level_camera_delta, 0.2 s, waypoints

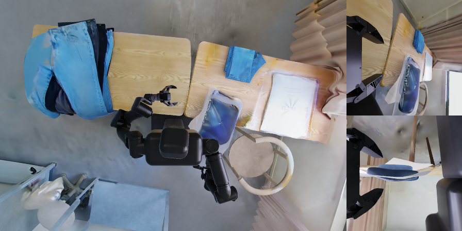R 305 1522 -455, 20 18 96, 4 -98 18, 94. L 32 1468 -51, 80 60 5, 7 -1 -100, 94. Camera 1600, 0 99 -13, 100 0 0

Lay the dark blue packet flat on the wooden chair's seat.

R500506499502500500499 L497497504501499500500
